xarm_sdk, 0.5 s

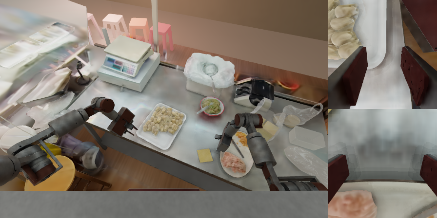R 461 -356 32, 0 1 -100, 88 -47 0, 70. L 525 188 95, -4 -46 -89, -85 48 -21, 33. Base. Camera 62 1 960, 59 0 -81, 0 -100 0
right.set_servo_cartesian([461.2, -356.2, 31.7, -179.9, -0.5, 61.9])
right.set_gripper_position(713)
left.set_servo_cartesian([524.9, 187.6, 95.4, -166.7, -24.3, -124.7])
left.set_gripper_position(338)
base.move(0.0, 0.0, 0.0)

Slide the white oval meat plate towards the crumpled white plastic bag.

right.set_servo_cartesian([443.6, -378.0, 31.6, -179.9, -0.6, 61.8])
left.set_servo_cartesian([524.9, 187.6, 95.4, -166.6, -24.3, -124.9])
left.set_gripper_position(343)
